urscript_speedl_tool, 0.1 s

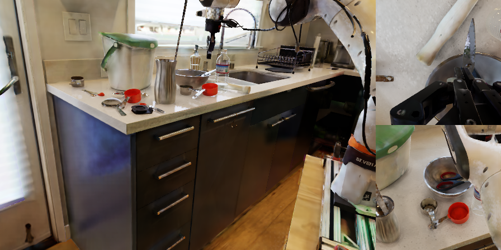R 111 116 1275, -2 99 11, 5 11 -99, 3. Camera 273, 2 35 94, 100 -7 0

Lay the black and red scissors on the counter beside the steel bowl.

speedl(in_tool([-0.043, 0.032, 0.028, -0.02, 0.06, -0.13]), a=5)
rq_move(124)
